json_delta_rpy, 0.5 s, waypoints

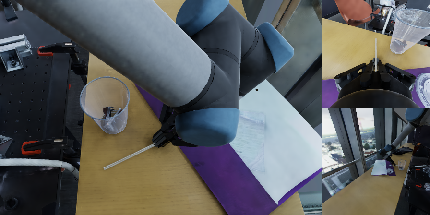R 565 -106 25, -65 -27 -71, -39 92 0, 6. Camera 543 -304 555, 4 46 -89, 100 -7 2

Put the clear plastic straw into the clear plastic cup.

{"arm": {"position": {"x": 0.6, "y": 0.5, "z": 31.1}, "grip": 0.00}}
